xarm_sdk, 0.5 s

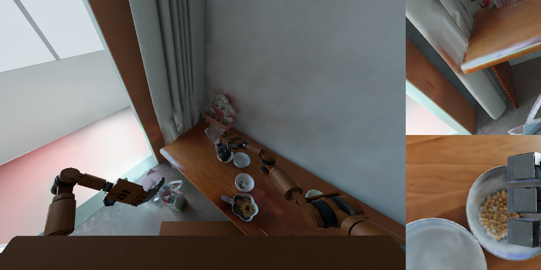R 606 -141 100, -56 8 -83, -79 24 56, 52, tips -134 -49 134, -150 -108 130, -129 -137 125, -106 -164 119. L 447 395 112, 91 31 -26, 32 -95 -1, 121, tips -131 38 143, -217 178 106, -192 209 105, -162 233 93. Base. Camera 89 1 880, 68 0 -73, 0 -100 0
right.set_servo_cartesian([605.8, -140.7, 100.5, 145.9, -4.0, -104.1])
right.set_gripper_position(389)
right.move_thumb(-133.8, -49.0, 134.2)
right.move_index(-150.3, -108.1, 130.5)
right.move_middle(-128.8, -136.8, 125.3)
right.move_ring(-105.6, -163.8, 118.7)
left.set_servo_cartesian([446.9, 394.6, 111.6, -178.1, -75.1, 16.8])
left.set_gripper_position(850)
left.move_thumb(-131.3, 38.4, 142.8)
left.move_index(-216.5, 177.9, 106.4)
left.move_middle(-191.5, 208.9, 104.6)
left.move_ring(-162.0, 233.3, 92.5)
base.move(0.0, 0.0, 0.0)

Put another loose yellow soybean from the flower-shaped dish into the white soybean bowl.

right.set_servo_cartesian([601.9, -142.0, 109.8, 145.8, -3.1, -104.1])
right.set_gripper_position(382)
right.move_thumb(-133.6, -48.4, 134.7)
right.move_index(-150.2, -108.0, 130.4)
right.move_middle(-128.8, -136.7, 125.0)
right.move_ring(-105.3, -163.5, 118.4)
left.set_servo_cartesian([447.1, 394.7, 111.7, -178.1, -75.1, 16.8])
left.move_index(-215.8, 177.4, 107.1)
left.move_middle(-190.7, 208.3, 105.5)
